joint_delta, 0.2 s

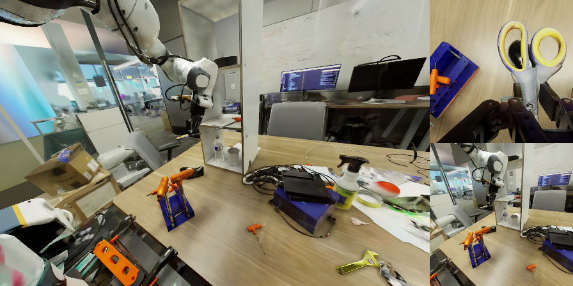R joints -6 25 12 -98 18 112 73, 610 134 320, -19 37 -91, 96 25 -10, 21. Camera 146 -367 552, 72 55 -42, 56 -82 -10

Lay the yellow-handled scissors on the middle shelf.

R486470474482562564632479
